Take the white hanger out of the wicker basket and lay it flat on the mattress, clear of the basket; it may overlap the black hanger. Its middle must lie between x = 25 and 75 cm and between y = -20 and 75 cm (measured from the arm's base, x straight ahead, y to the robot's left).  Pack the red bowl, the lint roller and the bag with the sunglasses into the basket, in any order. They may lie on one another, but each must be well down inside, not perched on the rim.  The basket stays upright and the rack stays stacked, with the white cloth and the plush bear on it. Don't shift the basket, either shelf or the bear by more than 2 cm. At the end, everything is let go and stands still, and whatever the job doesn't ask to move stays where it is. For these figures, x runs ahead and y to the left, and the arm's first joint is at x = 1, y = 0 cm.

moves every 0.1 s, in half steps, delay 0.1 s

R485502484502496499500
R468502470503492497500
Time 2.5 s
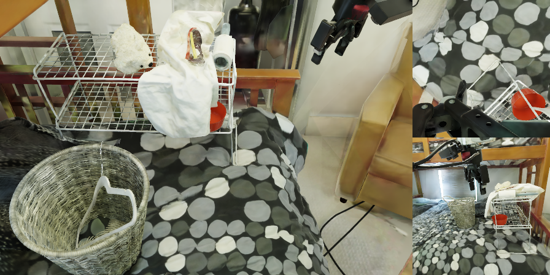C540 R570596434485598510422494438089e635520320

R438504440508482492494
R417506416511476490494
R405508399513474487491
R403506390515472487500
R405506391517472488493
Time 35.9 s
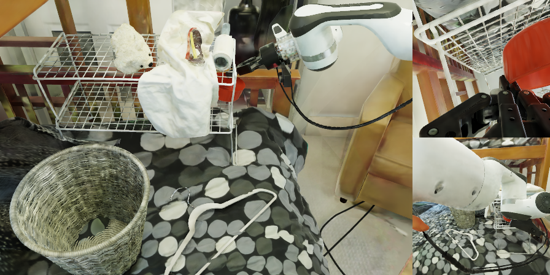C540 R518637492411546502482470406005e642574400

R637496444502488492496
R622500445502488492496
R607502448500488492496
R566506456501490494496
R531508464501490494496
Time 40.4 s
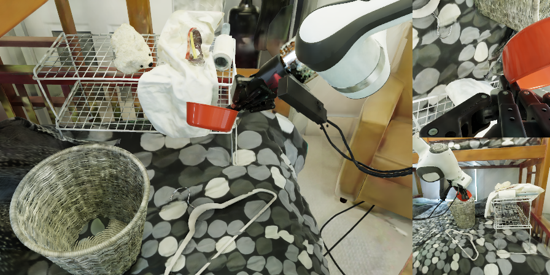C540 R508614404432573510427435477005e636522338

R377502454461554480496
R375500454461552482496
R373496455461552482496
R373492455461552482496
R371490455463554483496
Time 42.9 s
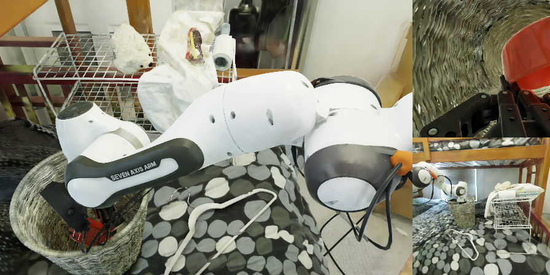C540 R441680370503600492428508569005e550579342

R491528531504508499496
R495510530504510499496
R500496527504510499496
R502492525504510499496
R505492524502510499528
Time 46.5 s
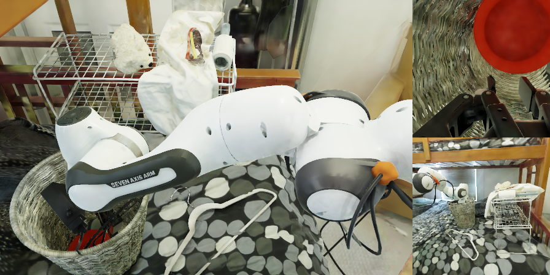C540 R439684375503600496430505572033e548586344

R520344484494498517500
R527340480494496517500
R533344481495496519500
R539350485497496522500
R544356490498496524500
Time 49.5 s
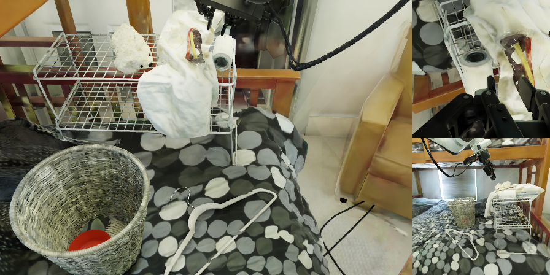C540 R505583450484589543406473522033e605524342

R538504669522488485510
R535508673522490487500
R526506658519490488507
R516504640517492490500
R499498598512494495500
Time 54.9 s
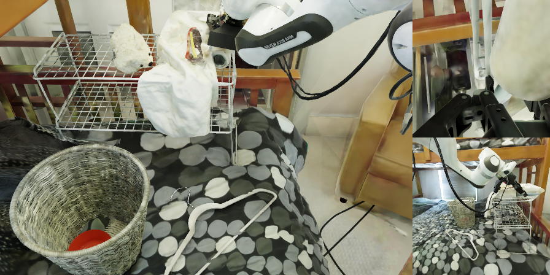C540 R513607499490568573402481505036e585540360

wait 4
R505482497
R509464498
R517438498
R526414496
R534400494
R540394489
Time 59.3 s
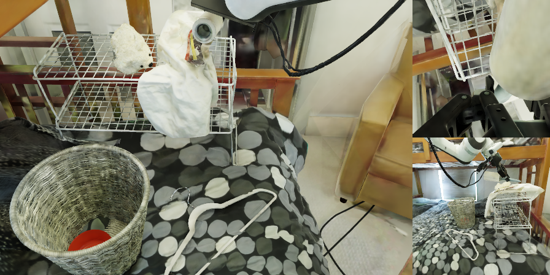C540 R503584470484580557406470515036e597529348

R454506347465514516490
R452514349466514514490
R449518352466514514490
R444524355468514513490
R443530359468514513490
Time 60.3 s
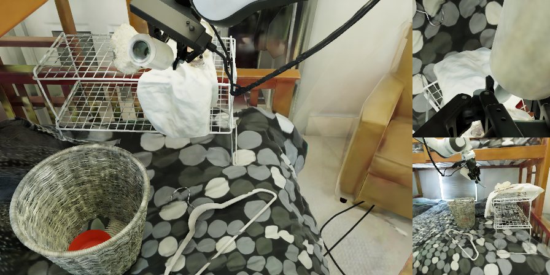C540 R477590417470592526415462537036e599526339

R428558382475514510490
R423562385474514512490
R420562386474514512490
R418570394477516509490
R419576400478516507490
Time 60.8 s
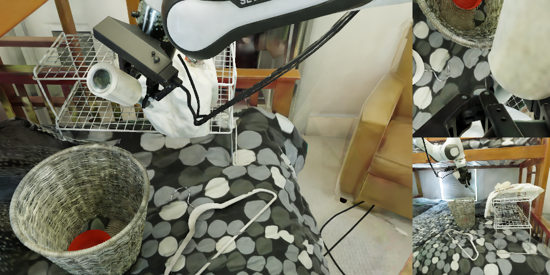C540 R462600393464593512420463547036e594527337

R420590413481518502490
R419602425482518498490
R422614448486520490490
R420622464489520487490
R423630486494520482490
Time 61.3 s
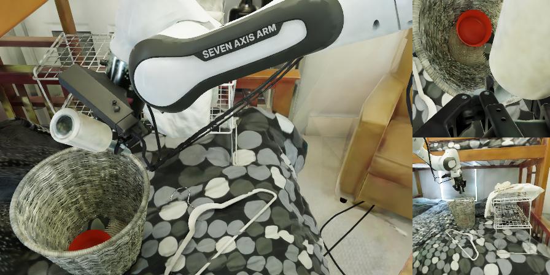C540 R450617377465594504424469557036e584533336

R429636497497520479490
R435638507500520475490
R439638514503520472490
R446636520505518472490
R451632523506516475490
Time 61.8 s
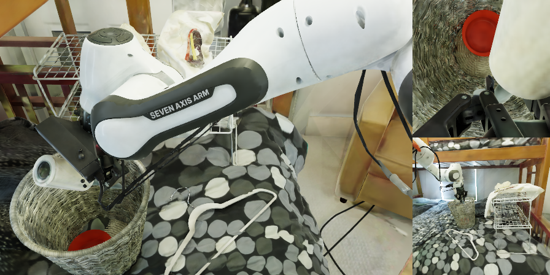C540 R441642374477597503426481565036e567547338

R459630525508512477490
R467628527507510479490
R475624527509508481490
R483622529508508483490
R487620530508506485490
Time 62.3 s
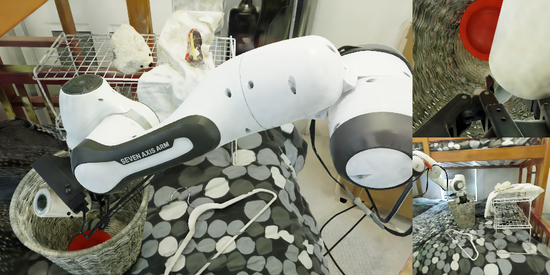C540 R436665377489599504427489568036e554567340

R491618531508506485490
R493606529507506487490
R493594527507504489490
R493576521506504493490
R494560517506504493490
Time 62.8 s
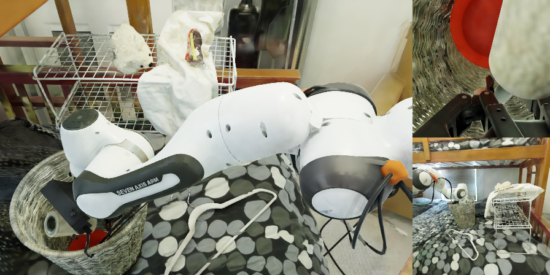C540 R435684380494600505427492568036e549582342

R497538514505504495490
R500522510505504495490
R502512509505504495490
R504506507505504495490
R506506508503504495515
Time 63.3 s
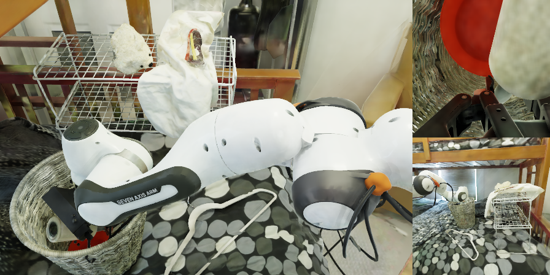C540 R433690381494600506427491568035e547590343

R509508506504506493515
R507508506503504495515
R505508505503502497510
R501508502
R502504500
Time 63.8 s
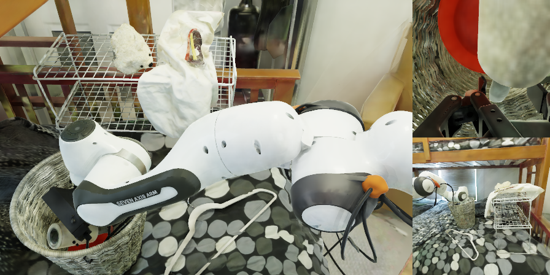C540 R434691382496600508428492569051e547591343

hold
hold
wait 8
R501466494
R503432488500500502500
R502388482501500504500
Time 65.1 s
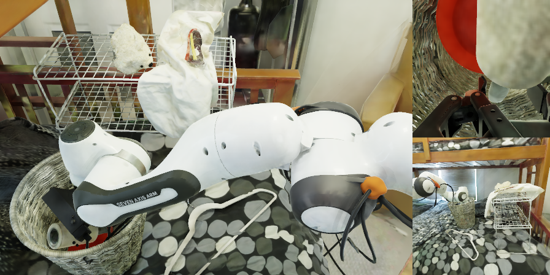C540 R434691382496600508428492569051e547592343

R508356475
R516340469501498504500
R526338467499498504500
R540344471498498508500
R549350475498496510500
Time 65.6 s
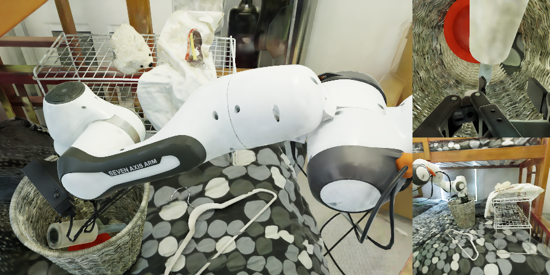C540 R431667380491599509428487568051e550577341

R562356480496494516500
R568358483497492522500
R576360485496490526500
R581360480495490528500
R584362483494486525500
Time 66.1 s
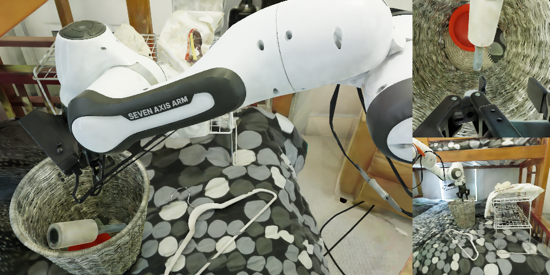C540 R436637379480598508429480567051e562553338

R585362488494484523500
R584368508498478516500
R584372528504474511500
R581390556509468498500
R579404574513464487500
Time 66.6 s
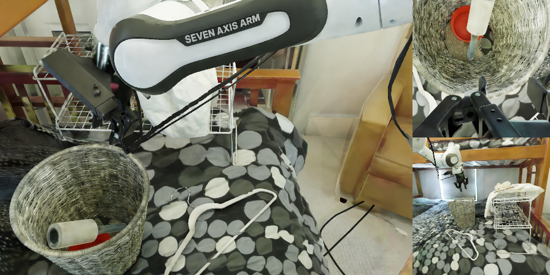C540 R448610381469595507426471561051e581534336

R568428592518460476500
R553442603523458471500
R537452610524458467500
R526458613527458465500
R520462616527458465500
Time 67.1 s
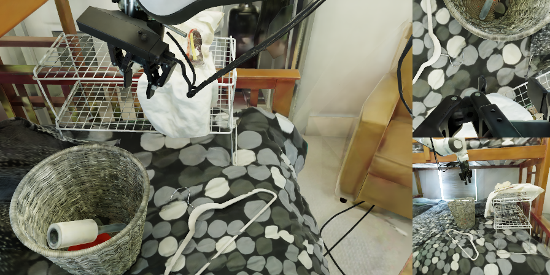C540 R466593398483598512409480537051e586532339

R517464619527458463500
R516462621527458463500
R516460621527458463500
R521462628527458465500
R526464634524460467500
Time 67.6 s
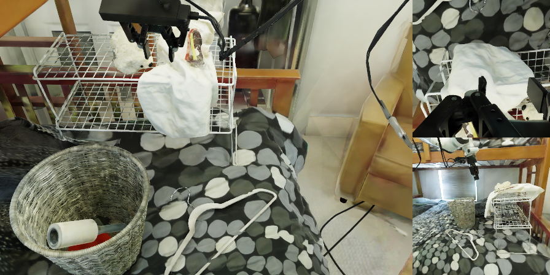C540 R474586417501597525401497514051e579538344

R534476640521468474507
R541486646515474479507
R549500646509482488513
R554508645504488493508
R545512628503490497511
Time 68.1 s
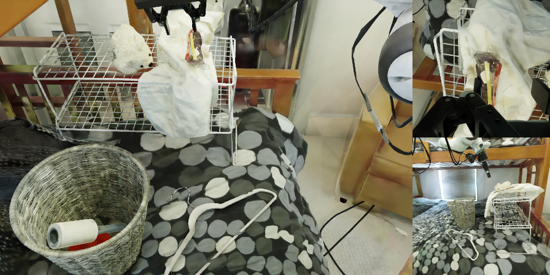C540 R485581442511592537401513499059e574545352

R533512613502492500505
R506512571501490504500
R484508539501490504500
R472506516501490504500
R468504507501490504500
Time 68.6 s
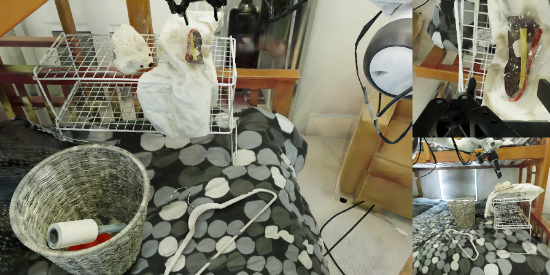C540 R496582461514592537401516499071e575548360

R470504505501492504500
R472504504501492504500
R478504505501494504500
R485504505
R493502502
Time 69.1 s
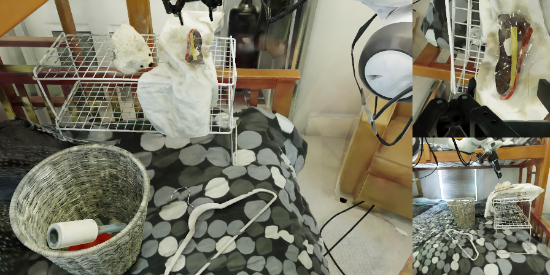C540 R493583461511592538401514496071e574549360

hold
hold
R504498501
hold
hold
hold
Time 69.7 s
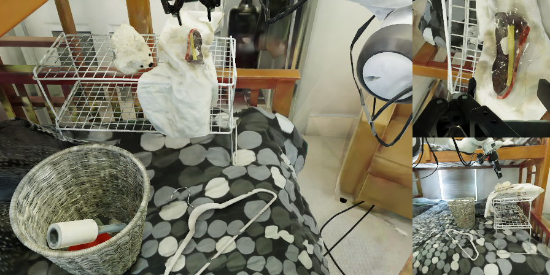C540 R492583461511592538401514495071e574550361

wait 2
R502524509
R502548519498504500500
R503572530
R504588536498506501500
R505584532500506502500
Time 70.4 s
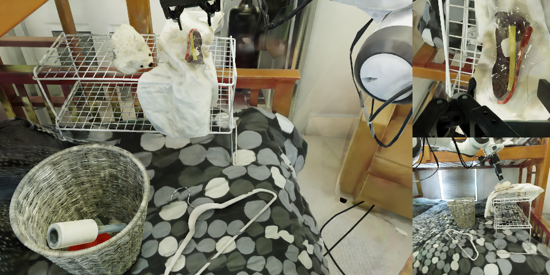C540 R492587463511592538401514495071e574550361

R505572522500508502500
R505554512500508502500
R503542503499506504500
R502528499499506504500
R505518497
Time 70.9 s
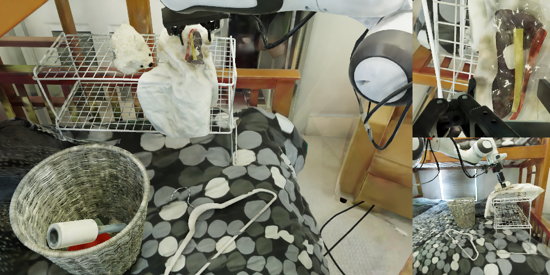C540 R492600469511592538401514496071e573552363

R517508496
R528504494
R541504485
R550504473498504500500
R554504462
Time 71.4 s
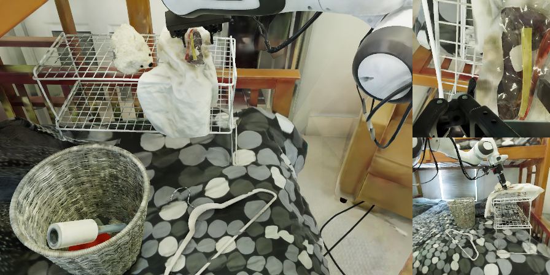C540 R494602470511592538401513497071e575550362

R556504456
R545502459
R533502467
R523502475
R517502481
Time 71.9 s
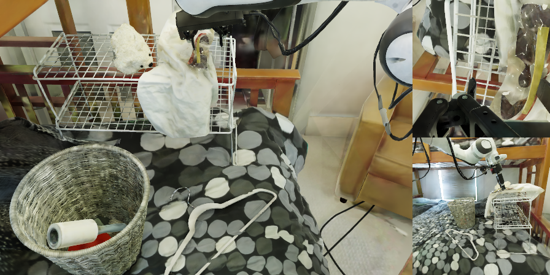C540 R500602466510593536401512496071e580543358

R513502487504504499500
R511500488504504499500
R509500488
R506498491
R503498495
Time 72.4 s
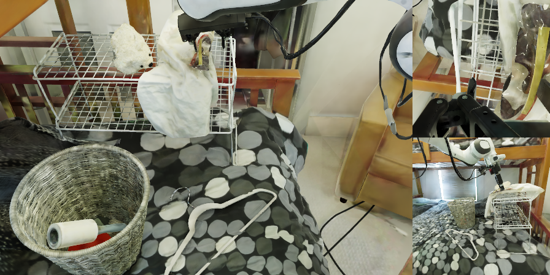C540 R501602465511592537401513498071e581541357

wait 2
R499500504
R497500503
R497500503
R497500503
R497500503
R497500503
R497500503
R497500503
R497500503
R497500503
R497500503
R497500503
R497500503
R497502503
R499502504
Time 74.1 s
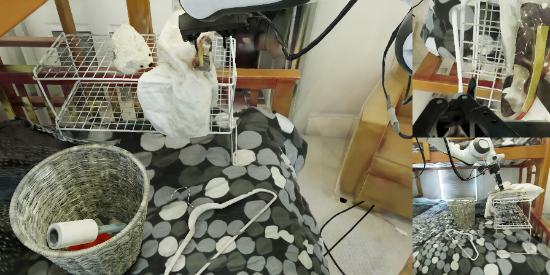C540 R502602464511592537401513498071e582540356

hold
hold
hold
hold
hold
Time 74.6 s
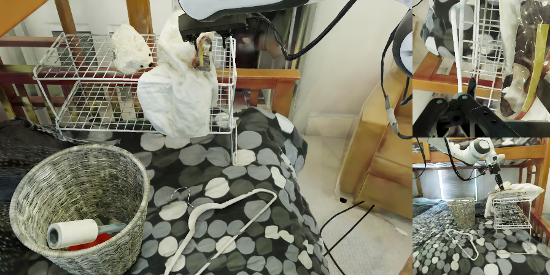C540 R502602465511592538401513498071e582540356

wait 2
R496498501500502510500
R491498504499506520500
R486498507500510535500
R486502505499514545500
R492508498498514551492
R496512491498514553491
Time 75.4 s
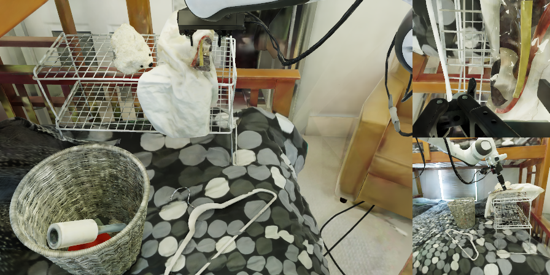C540 R498602470498592540400497502070e583540357

R500514482495514548488
R504516474494512542495
R507510469493508527500
R512508468494506517500
R514504468494504509500
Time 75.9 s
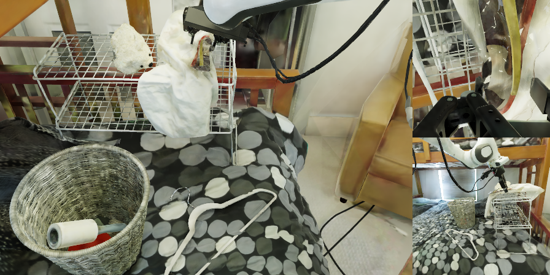C540 R496603472478588542404473509057e589536356

R516498469494502507500
R517496471495502505491
R519494472497504505491
R517496473497504505460
R514498475497504503460
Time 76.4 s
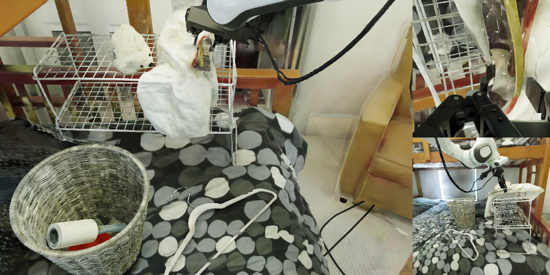C540 R497603471477588541405471510046e590534355

R512500476497502503460
R511502478497502503465
R511506478496502501468
R511504480498502501469
R509502480498502501469
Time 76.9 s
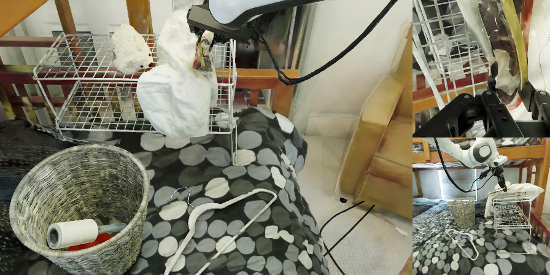C540 R498602470477588541405470511032e591533354

R508502483
R507502489
R503500497
hold
R499498506
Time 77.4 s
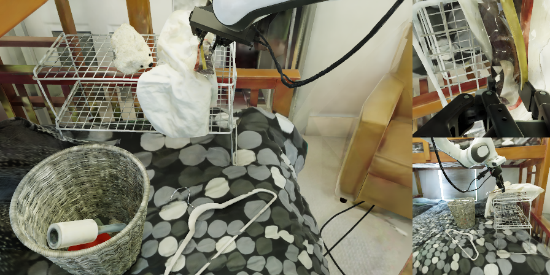C540 R499603467476589540406469512032e593532353

R499498506
R499498506
R499498506
R497498505
R497498505
R497498505
R497498505
R497498505
R497498503
R499500504
